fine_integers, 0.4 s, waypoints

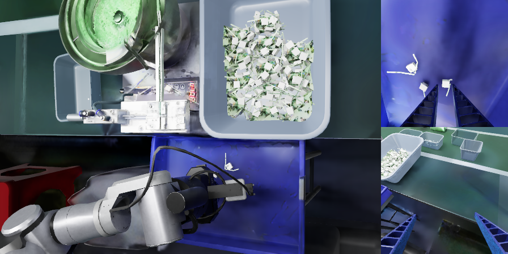R 231 -410 199, 73 32 -60, 39 -92 -2, 103. L 166 131 -29, -3 -6 -100, -98 -17 4, 26. Camera 301 -201 856, 2 41 -91, 1 -91 -41
23089,-40993,19946,-25976,-5191,-12932,10340,16631,13126,-2939,23558,-19794,272,2603

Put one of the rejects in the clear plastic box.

23089,-40993,19946,-25976,-5191,-12932,10340,16547,13062,-3569,23514,-19819,256,0
